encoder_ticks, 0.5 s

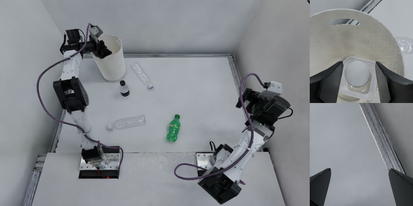R joints -43 40 44 -29 -24 -7, 232 -429 264, 88 -26 -39, -30 -95 -5, 88. L joints 12 128 122 -31 55 32, 581 292 247, 61 -71 -35, -76 -65 1, 51. Camera -160 18 956, 48 0 -88, 0 -100 0
1558,2506,2546,1722,1770,1967,88,2181,3505,3439,1694,2676,2414,51

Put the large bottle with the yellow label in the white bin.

1558,2506,2546,1722,1770,1967,88,2205,3494,3520,1574,2685,2451,51
